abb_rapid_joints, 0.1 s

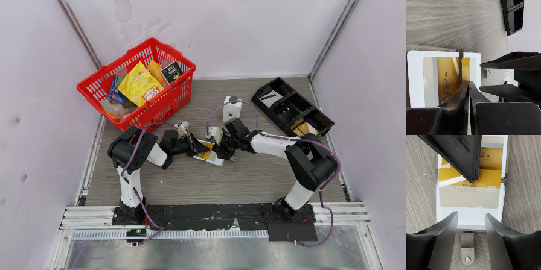R joints 37 96 50 -8 -22 -30, 271 -41 34, 20 63 -75, 96 -29 2, 40. L joints -27 113 31 58 34 -58, 292 22 30, 42 -84 -34, -13 -42 90, 0. Camera -171 10 952, 50 2 -86, -1 -100 -3
T_ROB_R: MoveAbsJ [36.9,96.4,50.0,-8.2,-22.1,-29.6], vmax, fine, tool0;
T_ROB_R: g_MoveTo 40.0;
T_ROB_L: MoveAbsJ [-26.7,112.8,30.7,58.1,33.9,-57.6], vmax, fine, tool0;
T_ROB_L: g_MoveTo 0.0;

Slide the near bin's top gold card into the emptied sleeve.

T_ROB_R: MoveAbsJ [37.0,96.6,50.0,-9.5,-22.1,-29.6], vmax, fine, tool0;
T_ROB_R: g_MoveTo 40.4;
T_ROB_L: MoveAbsJ [-26.9,114.3,31.4,58.7,34.0,-58.1], vmax, fine, tool0;
